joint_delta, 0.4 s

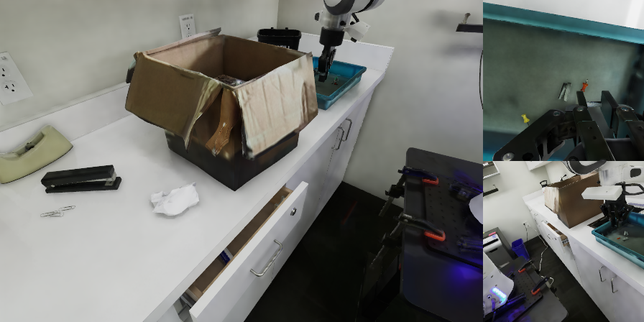R joints -11 20 -20 -111 9 130 -33, 537 -302 86, 0 0 -100, 6 100 0, 22. Camera 398 623 439, 35 -68 -64, -89 -45 -1

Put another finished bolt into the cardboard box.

R531432501533463407556478
